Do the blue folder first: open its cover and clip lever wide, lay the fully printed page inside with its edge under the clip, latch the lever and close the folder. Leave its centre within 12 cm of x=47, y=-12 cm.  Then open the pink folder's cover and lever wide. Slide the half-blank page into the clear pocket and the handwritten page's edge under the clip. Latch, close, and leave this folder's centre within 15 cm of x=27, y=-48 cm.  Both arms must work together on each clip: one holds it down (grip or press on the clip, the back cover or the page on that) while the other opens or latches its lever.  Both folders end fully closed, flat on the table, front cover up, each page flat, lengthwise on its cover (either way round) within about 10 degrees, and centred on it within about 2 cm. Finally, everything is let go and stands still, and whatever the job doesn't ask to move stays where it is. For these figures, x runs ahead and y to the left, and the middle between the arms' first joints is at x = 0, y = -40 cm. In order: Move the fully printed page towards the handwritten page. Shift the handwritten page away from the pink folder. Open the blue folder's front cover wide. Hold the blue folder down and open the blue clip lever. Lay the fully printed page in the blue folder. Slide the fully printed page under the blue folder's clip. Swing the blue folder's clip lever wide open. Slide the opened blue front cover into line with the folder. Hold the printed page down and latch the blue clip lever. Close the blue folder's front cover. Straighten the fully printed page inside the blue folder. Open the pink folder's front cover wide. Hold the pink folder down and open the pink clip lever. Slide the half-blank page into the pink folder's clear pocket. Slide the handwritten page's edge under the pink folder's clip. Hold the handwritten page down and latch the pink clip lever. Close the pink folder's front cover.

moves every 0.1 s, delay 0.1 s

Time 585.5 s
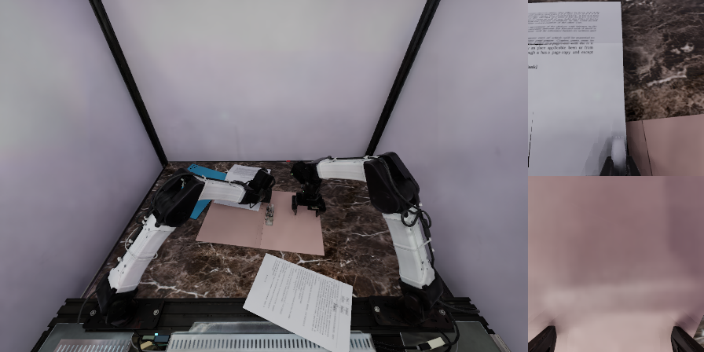C541 R545667383496600500599504486084 L497666418517565574597500477008

R517542472485501490500
R517542473485501490500
R517542472485501490500
R517542472485501490500
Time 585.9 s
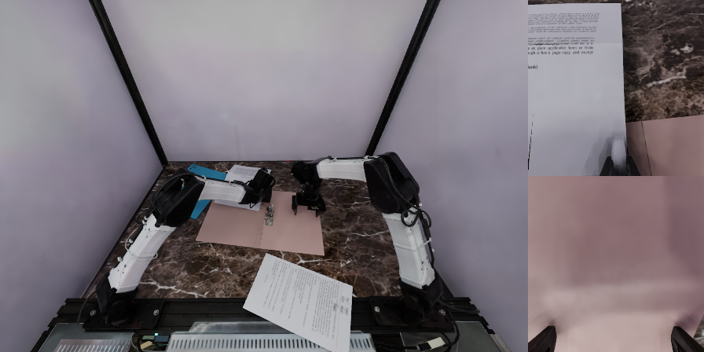C541 R545667383496600500599504486084 L498666418517565574597500477008

R517542473485501490500
R517542472485501490500
R517542472485501490500
R517542473485501490500
R517542472485501490500
R517542472485501490500
R517542473485501490500
R517542472485501490500 L499500497
R517542472485501490500 L499500494
R517542473485501490500 L498500491
R517542472485501490500 L498500490
R517542472485501490500 L498500487
R517542473485501490500 L497499485
R517542472485501490500 L497498483
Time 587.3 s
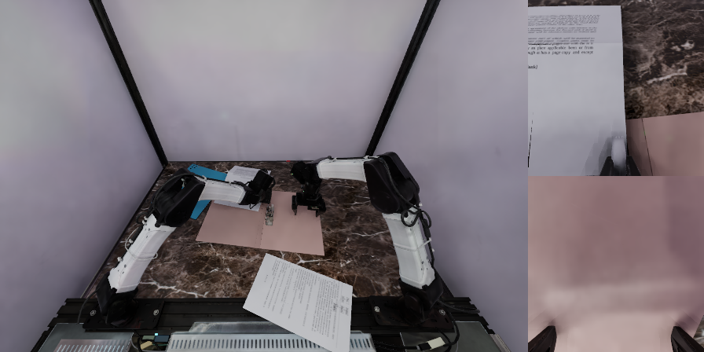C541 R545667383496600500599504486084 L497667418517565574597500477008

R517542472485501490500 L497495484
R517542472485501490500 L497495483500498500493
R517542472485501490500 L496495483
R517542473485501490500 L495495482
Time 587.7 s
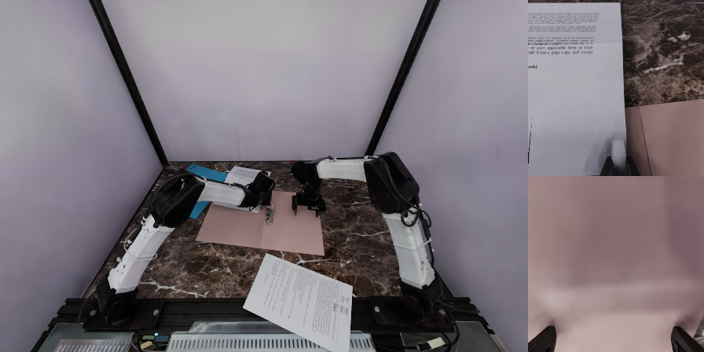C541 R545667383496600500599504486085 L498668415518565574597500477008

R517542473485501490500 L495495483
R517542472485501490500 L495495483
R517542472485501490500 L494495484
R517542472485501490500 L494495483
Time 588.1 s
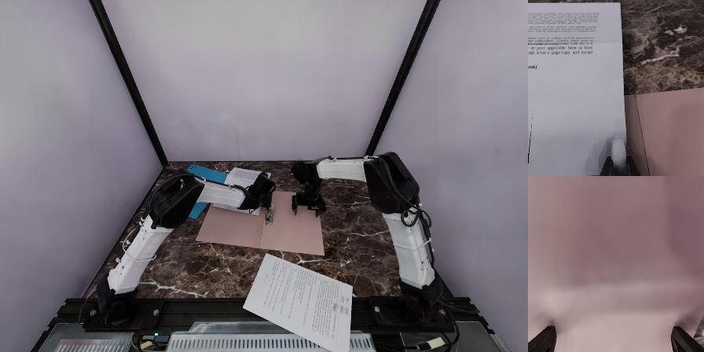C541 R545667383496600500599504486085 L497668412517565574597500477008

R517542472485501490500 L494495484
R517542472485501490500 L494495484
R517542473485501490500 L493495483
R517542472485501490500 L493495482
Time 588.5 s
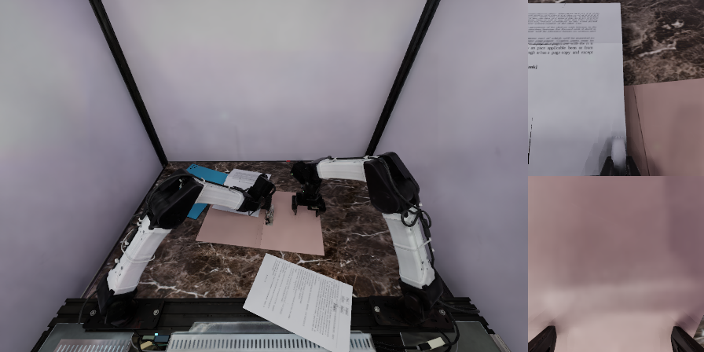C541 R545667383496600500599504486085 L497668410517565574597500477008

R517542472485501490500 L494495484
R517542472485501490500 L494496484
R517542472485501490500 L494496484
R517542472485501490500 L493495483500497500493
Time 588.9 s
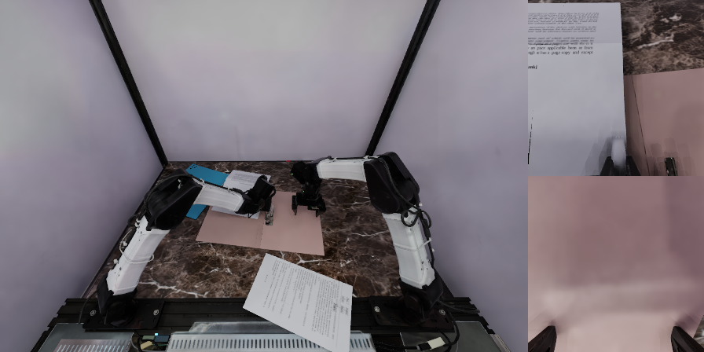C541 R545667383496600500599504486085 L497668407517565574597500477008

R517542472485501490500 L493496483
R517542473485501490500 L493496484
R517542472485501490500 L493496483
R517542473485501490500 L493496482
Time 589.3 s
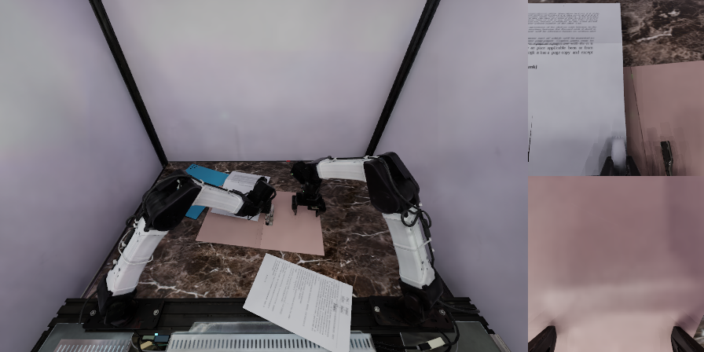C541 R545667383496600500599504486085 L497667405517565574598500478008

R517542472485501490500 L493496483
R517542472485501490500 L493496487
R517542472485501490500 L493495490
R517542472485501490500 L493495492
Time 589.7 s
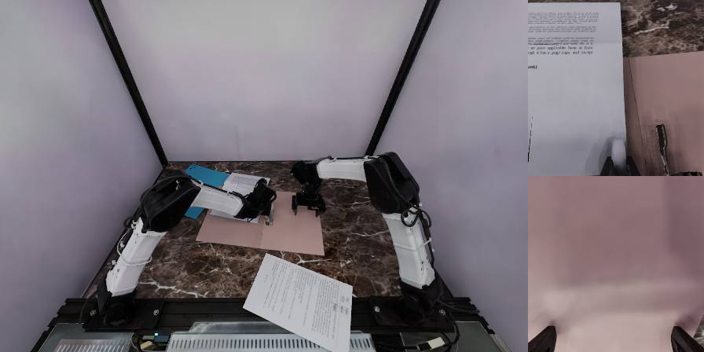C541 R545667383496600500599504486085 L496668402516566574598500478008

R517542472485501490500 L493495492
R517542473485501490500 L493495492
R517542473485501490500 L494496494
R517542472485501490500 L497496497
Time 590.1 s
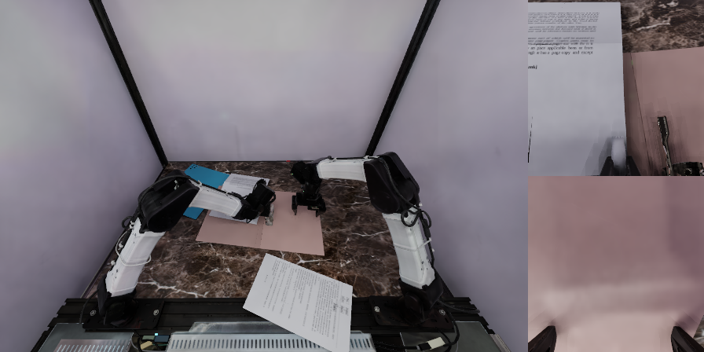C541 R545667383496600500599504486085 L495667400516566573598500478008

R517542472485501490500 L498496500
R517542472485501490500 L499496501
R517542472485501490500 L499496501
R517542473485501490500 L500497501
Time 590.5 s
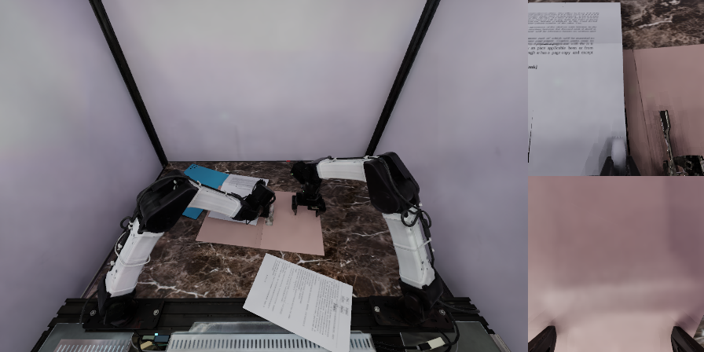C541 R545667383496600500599504486085 L495667400515566574598500479008

R517542472485501490500 L500497502
R517542472485501490500 L500497501
R517542472485501490500 L500498501
R517542472485501490500 L500498501
R517542473485501490500
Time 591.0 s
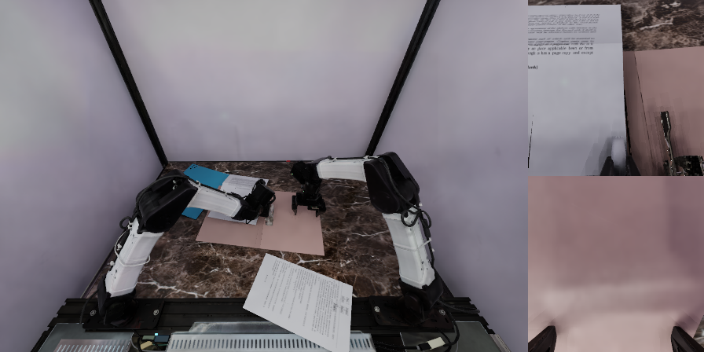C541 R545667383496600500599504486085 L495667400515566574598501480008

R517542472485501490500
R517542472485501490500
R517542472485501490500
R517542473485501490500 L500500498
R517542472485501490500 L500500495
R517542472485501490500 L499500492
R517542472485501490500 L500499491500499499493
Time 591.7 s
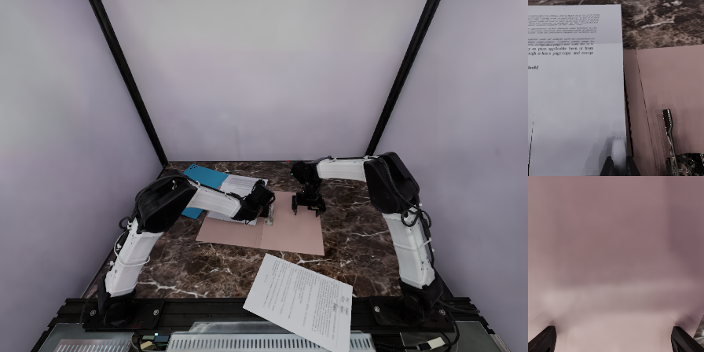C541 R545667383496600500599504486085 L494667399515566574598501480008

R517542472485501490500 L501498491
R517542473485501490500 L502498491
R517542472485501490500 L501501489500498499493
R516542473485501490500 L500503488
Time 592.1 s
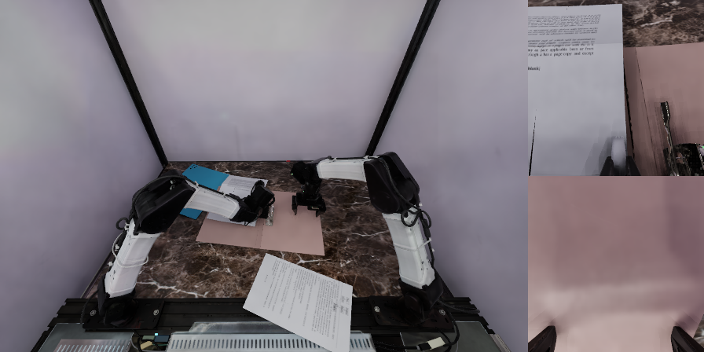C541 R545667383496600500599504486085 L494666397515565574598501480008

R516542473485501490500 L499504487
R515542473485501491500 L498505486
R515542474485501491500 L497505487499498501493
R515542474485501491500 L498505488
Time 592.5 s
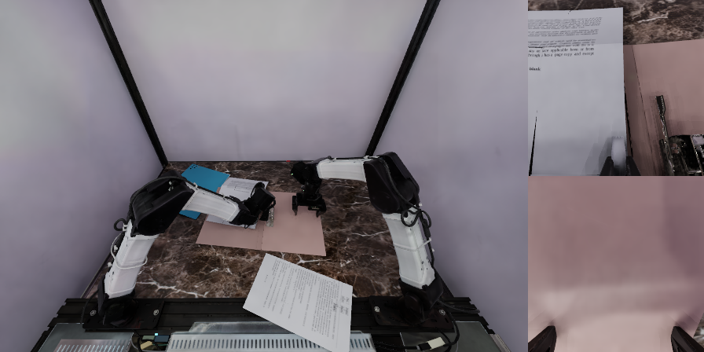C541 R545668383497600500599503486085 L494665394515565575598501480008

R515542474485501491500 L498506487
R515542474485501491500 L498506486
R515542474486501491500 L497506486499498500493
R515541474486501491500 L497505487
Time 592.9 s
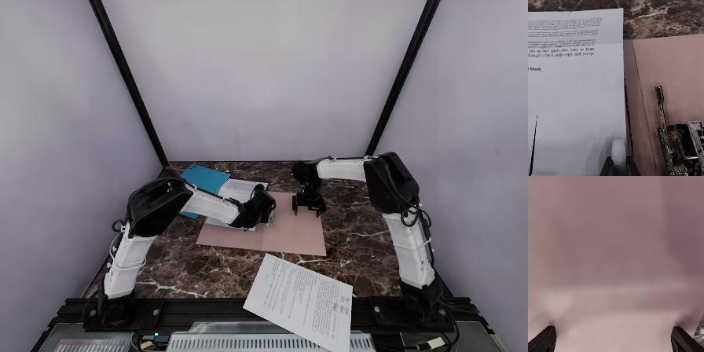C541 R546668383497600499599503486085 L493665391514564575598501481008

R515541474486501491500 L498506490
R515542474486501491500 L499506492
R515542474486501491500 L499506494
R515542474486501491500 L500506495
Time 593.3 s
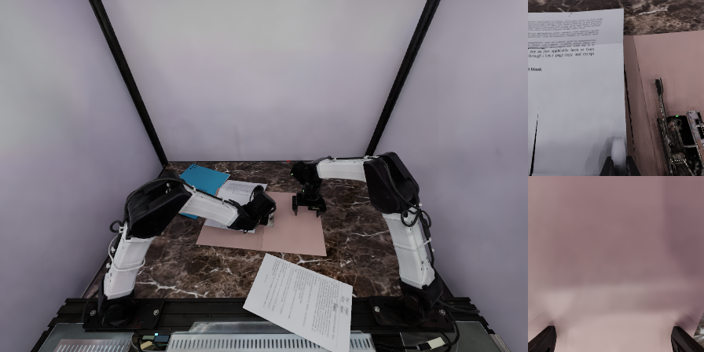C541 R546668383497600499599503486085 L493665390513564576598501482008

R514541474486501491500 L500506495
R515541474486501491500 L500505496
R515542474486501491500 L500505496
R515542474486501491500 L500505496
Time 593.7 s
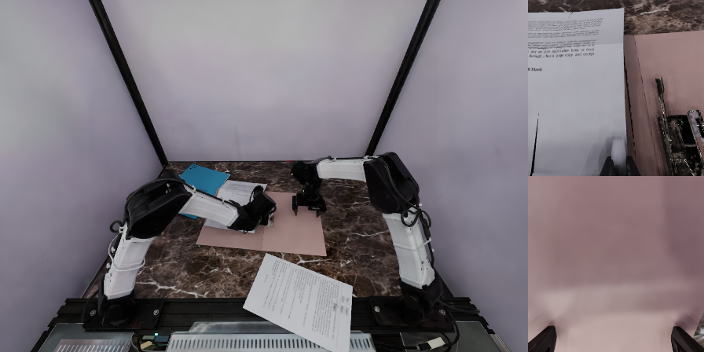C541 R546668383497600499599503486085 L493665390513564576599501483008

R515541474486501491500 L500505497
R515541474486501491500 L500505497
R515542474486501491500 L500505498
R515541474486501491500 L500504498
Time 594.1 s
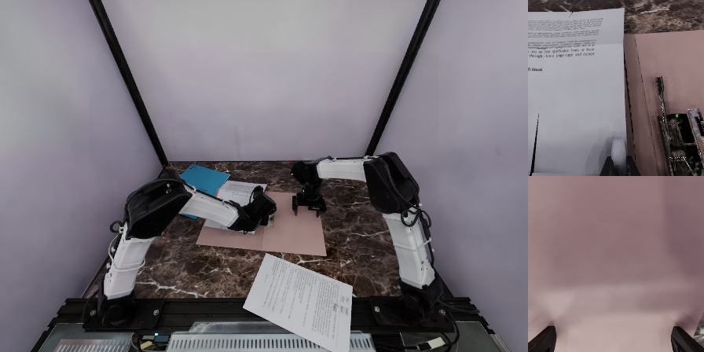C541 R546668383497600499599503486085 L493665389513564576599500483008

R515541474486501491500 L500504499
R515541474486501491500 L500504499
R515541474486501491500 L500503499
R515542474486501491500 L500503500
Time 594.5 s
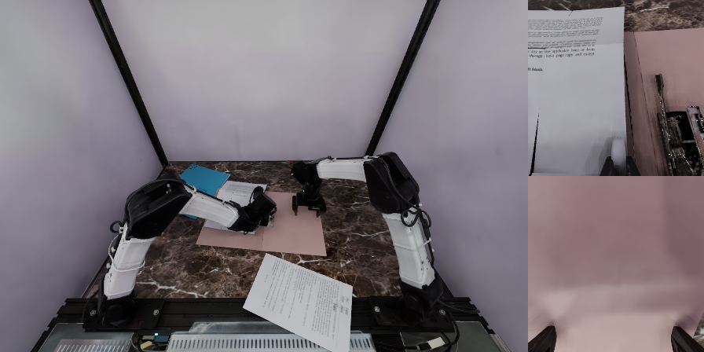C541 R546668383497600499599503486085 L493666389512564575599500483008

R515542474486501491500 L500503500
R515541474486501491500 L500503500
R515541474486501491500 L500503500
R515542474486501491500 L500503500
R515542474486501491500 L500503500
R515542474486501491500 L500502500
R515542474486501491500 L500503500
R515542474486501491500 L500502500
R515542474486501491500 L500502500
R515541474486501491500 L498502495497499500493
R515541474486501491500 L497503489495498501493
R515542474486501491500 L496503484493498501493
R515542474486501491500 L495501480492497501493
R515542474486501491500 L496499478492498501493
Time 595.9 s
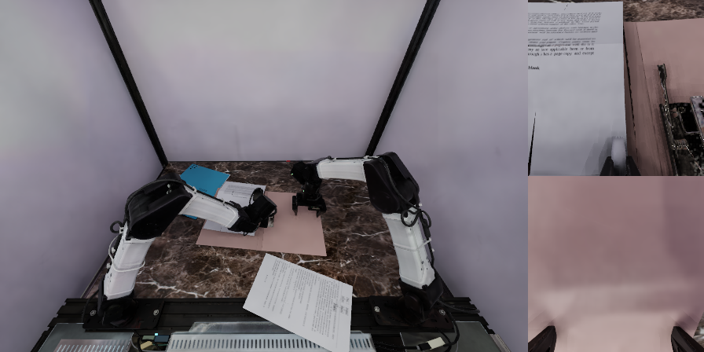C541 R546668383497600499599503486085 L492667387511567574599501484008

R515542474486501491500 L496498476491498501493
R515541474486501491500 L497497479492499501493
R514541474486501491500 L496497480492499501493
R515542475486501491500 L496497481492499501493
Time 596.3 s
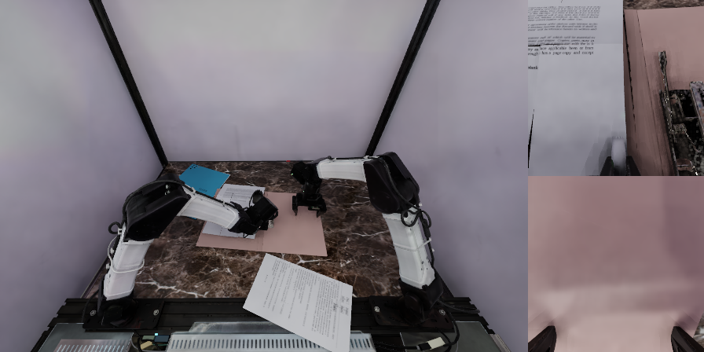C541 R546668382497600499599503486085 L492668383510569571599500486008

R515542475486501491500 L496497481492499501493
R515542475486501491500 L496497481492500501493
R514542475486501491500 L496497480491500502493
R514541476486501491500 L495497480491500502493
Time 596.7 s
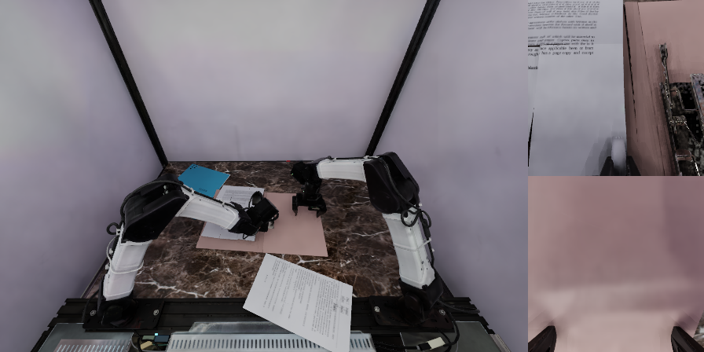C541 R546668382497600499599503486085 L492668381509571569599499487008

R514541476486501491500 L495497482492500502493
R515541476487501491500 L496497485493500502493
R515542477487501491500 L495497488494500502493
R515542477487501491500 L495497490495501502493
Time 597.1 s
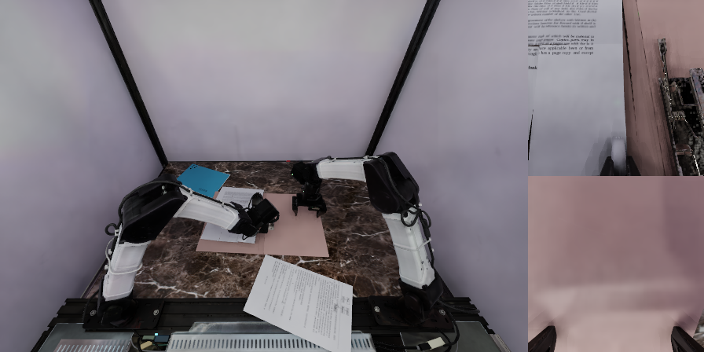C541 R546668382497600498599503486085 L492668378509573567599499488008

R515541477487501491500 L496497490495501502493
R515542477487501491500 L496497490495501502493
R515542477487501491500 L496497491496501502493
R515542477487501491500 L496498493497500503493
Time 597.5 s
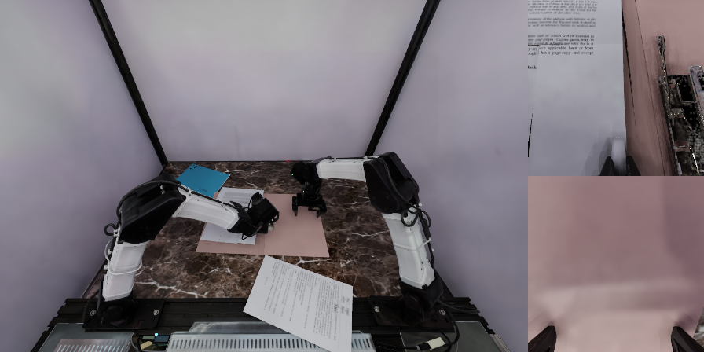C541 R546668382497600498599503486085 L492668377510575565599498487008

R515542477487501491500 L496498497
R515541477487501491500 L496498500
R514542478488501491500 L497498502
R515542478488501491500 L497498503
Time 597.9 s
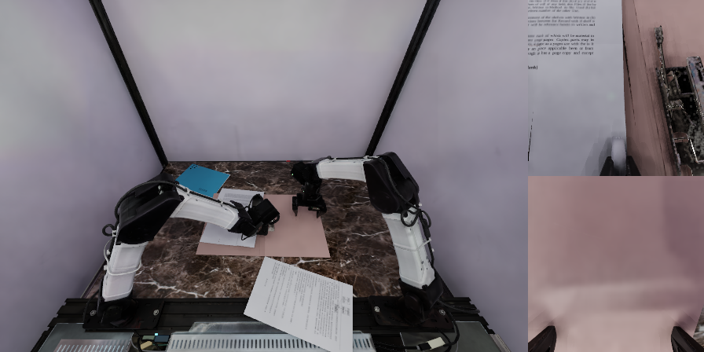C541 R546668382497600498599503486085 L492668375510577563599499486008

R514542478488501491500 L497498503
R514542478487501491500 L497498504
R514541477487501491500 L498498504
R514542477487501491500 L498498504
R514542478487501491500 L498498503
R514542478488501491500 L498498503
R514541478488501491500 L498498503
R514541478487501491500 L498498503
R514542477487501491500 L498498503
R514541478487501491500 L498499503
R514541478488501491500 L499499503
R514541478488501491500 L499499502
R514542478487501491500 L500499502
R514542477487501491500
R514541477487501491500
